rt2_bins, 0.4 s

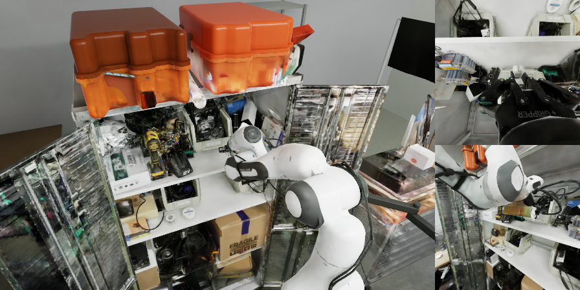R 707 -71 84, 72 -11 -69, 14 99 -1, 26. Camera -259 491 868, 73 -38 -56, -46 -89 0

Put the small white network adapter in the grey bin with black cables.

0 168 131 138 127 121 127 255
